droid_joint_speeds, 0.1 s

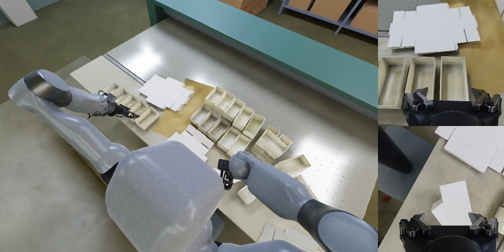R joints 78 63 -112 126 59 -27 -37, 325 -73 155, 5 9 -99, 86 50 9, 89. L joints 55 45 40 -109 -110 -7 21, 280 599 150, 58 1 -82, 5 -100 2, 88. Camera 14 -103 1092, 39 34 -86, 67 -75 0

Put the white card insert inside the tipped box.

[-0.11, 1.22, 0.36, -0.44, 0.33, -0.24, -0.12, 0.00, 0.00, 0.00, 0.00, 0.00, 0.00, 0.00, 0.00, 0.00]
